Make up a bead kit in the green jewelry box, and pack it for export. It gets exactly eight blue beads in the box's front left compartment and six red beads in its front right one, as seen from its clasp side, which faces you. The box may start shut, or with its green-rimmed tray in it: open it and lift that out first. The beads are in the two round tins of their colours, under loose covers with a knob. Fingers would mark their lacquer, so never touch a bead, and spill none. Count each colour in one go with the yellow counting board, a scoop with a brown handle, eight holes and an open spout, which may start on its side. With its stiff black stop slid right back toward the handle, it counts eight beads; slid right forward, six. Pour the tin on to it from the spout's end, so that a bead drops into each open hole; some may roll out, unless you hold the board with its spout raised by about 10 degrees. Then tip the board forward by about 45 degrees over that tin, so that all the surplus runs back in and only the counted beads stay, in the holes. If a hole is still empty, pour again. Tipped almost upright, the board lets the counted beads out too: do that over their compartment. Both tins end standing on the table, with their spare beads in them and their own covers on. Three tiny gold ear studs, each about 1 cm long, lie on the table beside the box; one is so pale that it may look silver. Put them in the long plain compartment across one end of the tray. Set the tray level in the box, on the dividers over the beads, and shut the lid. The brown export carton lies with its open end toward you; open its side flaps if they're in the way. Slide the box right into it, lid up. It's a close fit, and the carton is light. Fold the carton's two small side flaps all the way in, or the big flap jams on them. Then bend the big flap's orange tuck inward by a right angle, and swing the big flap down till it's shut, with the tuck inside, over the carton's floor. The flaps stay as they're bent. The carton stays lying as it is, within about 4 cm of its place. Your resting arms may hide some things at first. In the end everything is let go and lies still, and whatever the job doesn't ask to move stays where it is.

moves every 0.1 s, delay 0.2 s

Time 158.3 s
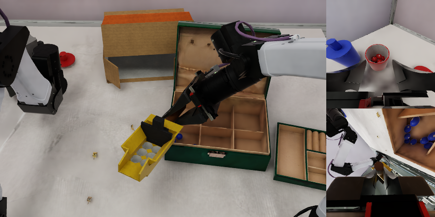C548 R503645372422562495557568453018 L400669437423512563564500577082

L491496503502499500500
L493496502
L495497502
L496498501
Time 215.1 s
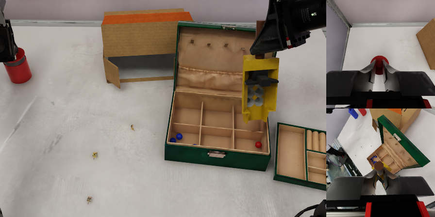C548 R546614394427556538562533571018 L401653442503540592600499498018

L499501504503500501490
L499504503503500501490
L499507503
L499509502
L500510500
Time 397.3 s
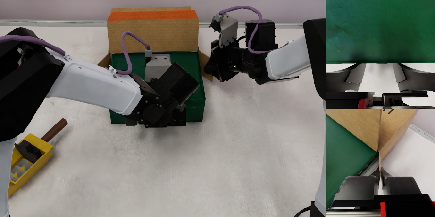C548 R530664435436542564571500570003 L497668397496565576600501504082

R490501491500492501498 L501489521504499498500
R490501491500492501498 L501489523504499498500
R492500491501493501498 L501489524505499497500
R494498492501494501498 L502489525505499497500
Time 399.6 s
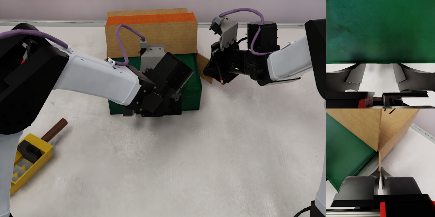C548 R529664433432542561567501574003 L494668405492563578600501509082

L506494498
L506495497
L506496497
L506497497
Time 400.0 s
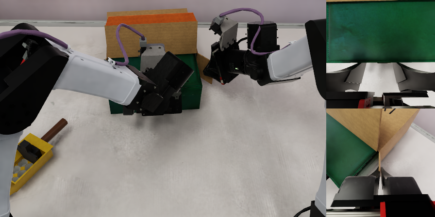C548 R529664432432542561567501574003 L494667406492561579600501510082

L505498496499502499500
L505499496498502499500
L504500496498502499500
L503502496498502500500
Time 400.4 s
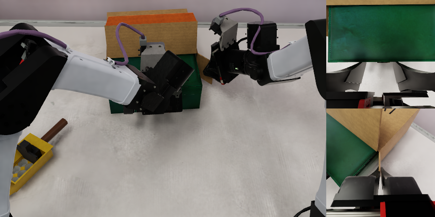C548 R529664432432542561567501574003 L495666406492560579600500510082

L502504496497502500500
L501505496497502500500
R501500502 L500506496497502501500
L500507495497502501500
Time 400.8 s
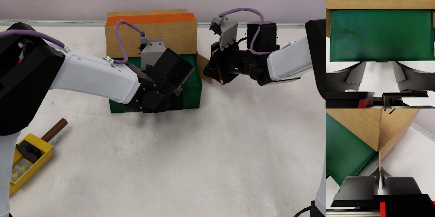C548 R529664432433542561567501574003 L495665406493560580600499509082

L500508495497502501500
L498507496497501501500
L497507496497501502500
L497506497498500502500
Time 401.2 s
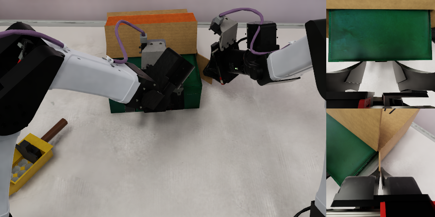C548 R529664432433542561567501574003 L496665406495561579600497508082

L497506497
L496506497
L496506497
L496505497
L496505498
L496505499
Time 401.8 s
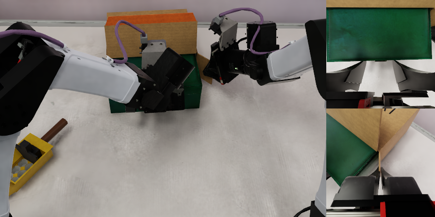C548 R529664432433542561567501574003 L496665406495561579600497508082

L497504499
L498504499
L499504499
L498503499
L498503499
L498503499
L498503499
L498503499
L498503500
L498503500
L499502500
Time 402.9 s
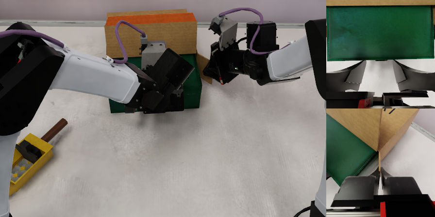C548 R529664432433542561567501574003 L496666405495562579600499508082

hold
hold
hold
hold
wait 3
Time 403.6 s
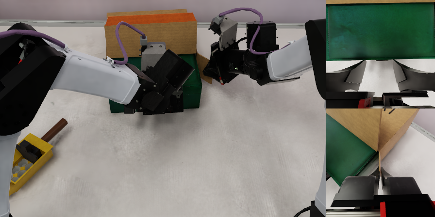C548 R529664432433542561568501574003 L495666405494562578600499508082

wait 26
L500497505503500501500
L500494509507499501500
L499495511508499501500
L499496511509500502500
L498500510508500503500
L499499510508500502500
L499499512509499501500
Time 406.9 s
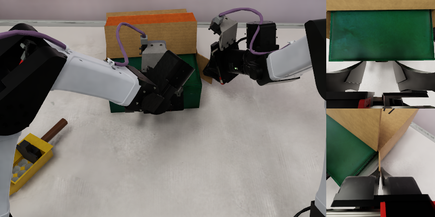C548 R529664433433542561568501574003 L495665407493557582600500509082

L498499513509499500500
L499499514509499500500
L498498515509499500500
L498498516509498500500
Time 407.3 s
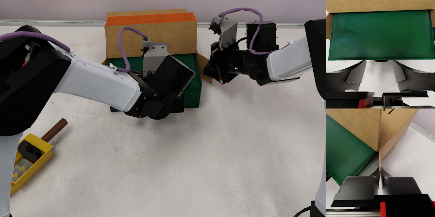C548 R529664433433542561568501573003 L495666407492553585600501508082

L497498516510498500500
L497497516510498499500
L496497516510497499500
L496496516510497499500
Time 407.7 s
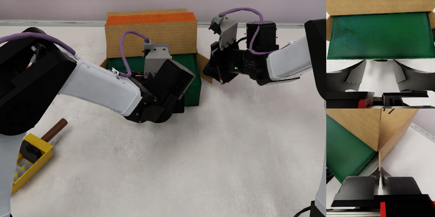C548 R529664433433542561568501573003 L496666409492548587600502508082

L495496517510497499500
L494496517510497499500
L494496517510497499500
L494495517510497499500
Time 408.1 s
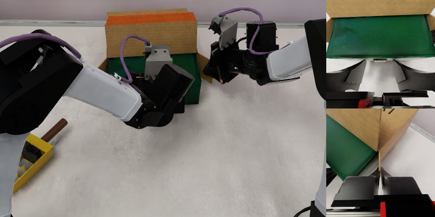C548 R529664433433542562568500573003 L496667411492543590600502508082

L493495517510497499500
L493495517510497499500
R499501498 L492494517510496499500
R499500498 L492494518509497499500
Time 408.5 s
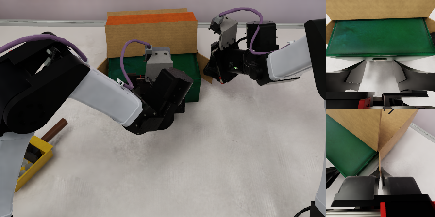C548 R529664433433542562568500573003 L496667412492538592600501509082

R499500498 L492494518509497499500
R499500498 L493494520509498499500
L494493521509498498500
L495493523509499498500
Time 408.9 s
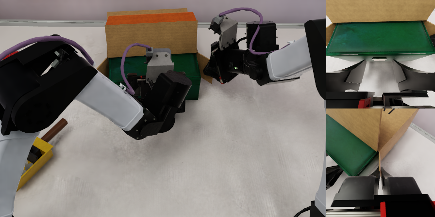C548 R529664433433542562568500573003 L496667414491532594600501509082

R499501498 L496492525509500497500
L496493526508500497500
L496492527508501497500
R499501498 L496492527508501498500
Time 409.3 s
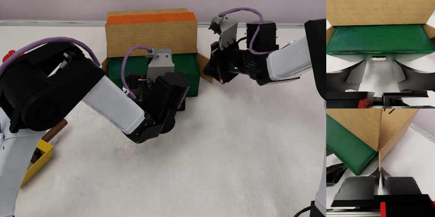C548 R529664433433542562568500573003 L496668417491527596600501509082

R499501498 L496491528509501498500
L496492529509501498500
L497491529509501498500
R499501498 L497491531509502498500
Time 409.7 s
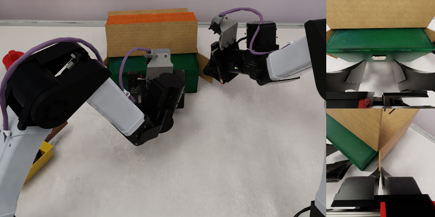C548 R529664433433542562568500573003 L496668421492521597600500509082

L497491533509502499500
L496491534509502499500
L496491535509502499500
L495493535508502500500
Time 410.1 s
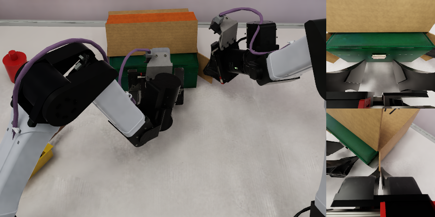C548 R529664433433542562568500573003 L496668427492514599600500508082

L494494535508502500500
R499501498 L492500532504502502500
R499501498 L491506529500502503500
R499500498 L492506522499501504500
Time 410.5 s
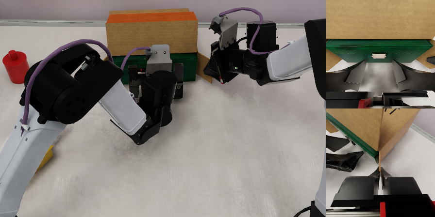C548 R529664433434542562568500573003 L496668432492509599600499508082

R499501498 L491509521497501504500
R499501498 L491512520495501504500
R499501498 L491512519495501504500
R499501498 L490512520496501503500
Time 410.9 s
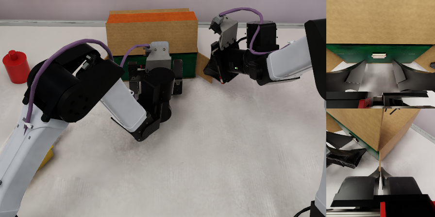C548 R529664433434542562568500573003 L496668436492508599600498508082

R499501498 L490511520496501503500
R499501498 L490511519497500503500
R499501498 L489507519498499501500
R498501498 L500500500500500500500
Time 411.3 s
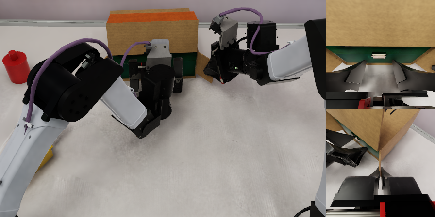C548 R530664433434542562568500573003 L496668438492508599600499508082

R498500498 L500500500500500500500
R498500498
R499500498
R499501498
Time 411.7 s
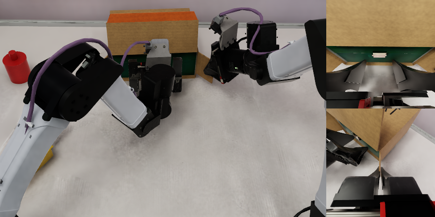C548 R530664433434542562568500573003 L495669438491509599600499509082

R499500498
R499500498
R499500498
R499500498
R499500498
R499500498 L501503498499499501492
R499501498 L502507496497497502492
R499501498 L507508494497497502479
L512508494497497502485
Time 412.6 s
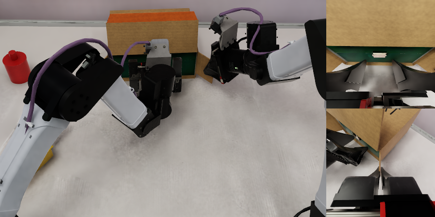C548 R529664433433542562568500573003 L495669438490509599600500510075

L520505497498498501489
L526502500
L526500503
L523499505500500499500
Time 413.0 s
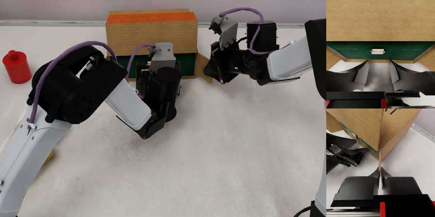C548 R529664433433542561568501574003 L497671436488512599599503512060

L519497506501501499500
L516496507501502498500
L512493506502502497500
L511491505503503497500
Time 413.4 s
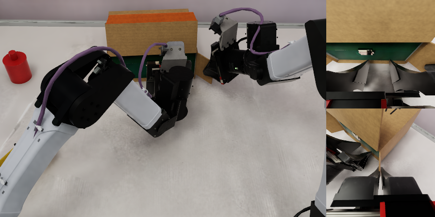C548 R529664433433542561567501574003 L503671437488511599599503512060

L510494506502504498500
L511497507501504499500
L511498510500505499500
L511500511500505500500
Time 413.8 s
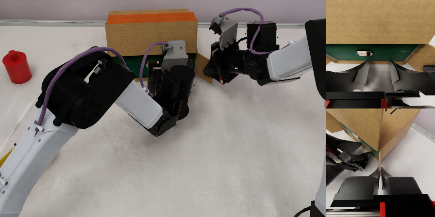C548 R529664433433542561567501574003 L504670437488511599599502512060

L510500512500504500500
L509500515500504500500
L509500517500505500500
L508500519500505500500
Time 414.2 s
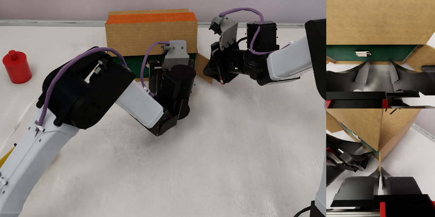C548 R529664433433542561568501574003 L504670438488511599599503511059

L507500520500505499500
L506500522500505499500
L505499523500504498500
R498500499 L503498524501504498500
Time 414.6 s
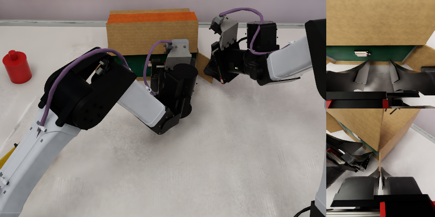C548 R530664433434542562568500573003 L506670439489511599599503511059

R498500498 L501496521502503497500
R497500498 L500492519503502496500
R497500498 L499492517503502496500
R497500498 L499493517503502496500
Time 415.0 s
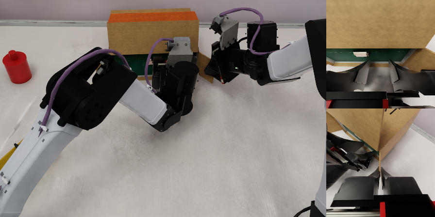C548 R530664433434542563569500572003 L506670441489511599599503510059

R497500498 L499493517503502496500
R497500498 L499493517503502496500
R497500498 L499493517503502496500
R497500498 L499493517503502496500
R497500498 L499493517503502496500
R497500498 L499493517503502496500
R497500498 L499493517503502496500
R497500498 L499493517503502496500
R498500498 L499493517503502496500
R498500498 L499493517503502496500
R498500498 L499493517503502496500
R498500498 L500494518502502496500
R498500498 L500496519501503497500
R498500498 L500497521501503498500
R498500498 L500499523500503498500
R498500498 L500499525500504498500
R498500498 L499499525500504498500
R497500498 L498498526501503497500
R496500497 L497497527502503497500
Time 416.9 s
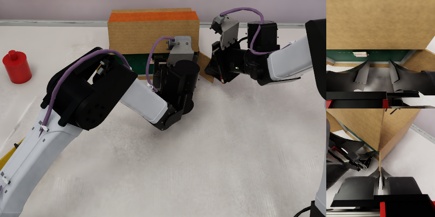C548 R530664434435542563569499572003 L507670442489511599599504510058

R496501497 L496496526502502496500
R495500496 L494494525503502496500
R494500496499497501497 L494493524503502495500
R494501496499497501497 L493493524503501495500
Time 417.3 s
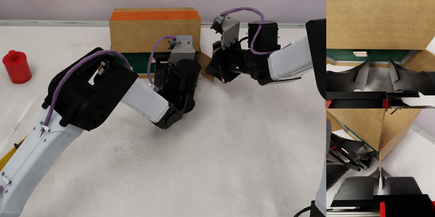C548 R531664434436542564570499571003 L508670442490511599599504510058

R494500496499497501497 L493493524503501495500
R494500496499497501497 L493493524503501495500
R494500496499497501497 L493493524503501495500
R494500496499497501497 L493493524503501495500
R494500496499497501497 L493493524503501495500
R494500496499497501497 L493493524503501495500
R494500496499497502497 L493493524503501495500
R494500496499497502497 L493493524503501495500
R494500496499497501497 L493493524503501495500
R494500496499497501497 L493493524503501495500
R494500496499497501497 L493493524503501495500
R494500496499497501497 L493493524503501495500
R494500496499497501497 L493493524503501495500
R494500496499497501497 L500500500500500500500
R494500496499497501497
R494500496499497502497
R494500496499497502497
R494500496499497501497
R494500496499497501497
R494500496499497501497
R494499497
R494499497
R494499497500498502497 L500501504499501501500
R494498498 L500503505498502502500
R493498497501499502497 L499503508498503502500
R493498496 L498504511497503503500
R492498496 L497503513497503503500
R491499495 L496503516497503503500
R490498495 L495502519497503502500
R490499494 L494501521498503502500
R489499493 L493501523498503502500
R488499492 L492500526498503501500
R488499492 L492500525498503501500
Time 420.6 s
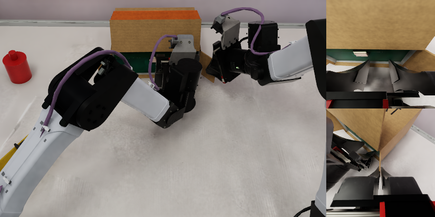C548 R531664434436542564571499571004 L508670443490512599599505510058

R487499491 L490499526
R486499490499497501497 L488498528500501499500
R485499489499496501497 L488498527
R485500488499495501497 L486496526502500498500
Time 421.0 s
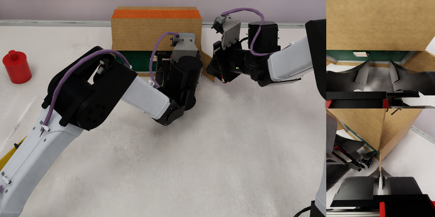C548 R531664434437542566572499570004 L509670444491513599599507508058

R484500487499495501497 L485495526503499497500
R484500487499494501497 L484494525503498496500
R484501487498494501497 L484493525504498496500
R484501487498494501497 L484493524504498496500
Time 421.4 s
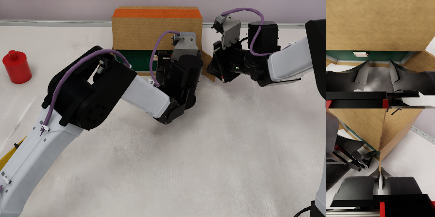C548 R532664435438542566572499569004 L509670444491514599599508508059

R484500487499494501497 L484493525504498496500
R484500487499494501497 L484493525504498496500
R484500487499494501497 L484493525504498496500
R484499487499494501497 L484493525504498496500
R484499487499494501497 L484493525504498496500
R484499487499494501497 L484493524504498496500
R484500487499494501497 L484493524504498496500
R484500487499494501497 L484493525504498496500
R484500487499494501497 L484493525504498496500
R484499487499494501497 L484493525504498496500
R484499487499494501497 L484493524504498496500
R484500487499494501497 L484493524504498496500
R500500500500500500497 L500500500500500500500
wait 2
L498500502
L498500502
L498500502
L498500502
L498500502
L498500502
L497494495502497497500
L496489489505495493500
L496489475505495493500
L498485463505496492500
R502501501 L500487454501498496500
R503501503 L507489448499502499500
R503501503 L510487462
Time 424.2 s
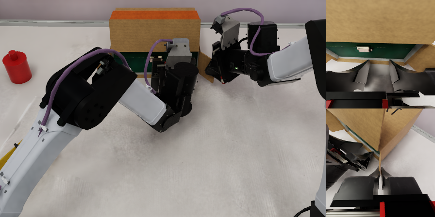C548 R530664433435542564570500571004 L505672437488513598599504511059

R504501503 L502481465498506500493
R504501503 L494475466496508501493
R504501503 L490472465494509502494
R504501503 L488466468493512501490
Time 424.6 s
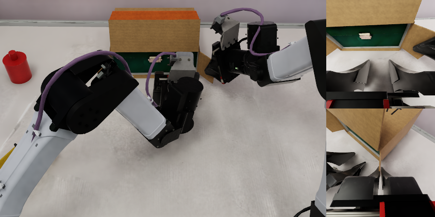C548 R530664433435542564570500571004 L506672426493516599600507506055

R504501503 L487464472493514499491
R503500503 L481469471492515500493
R503501503 L475474477491516499490
R503500503 L468479485491517499491
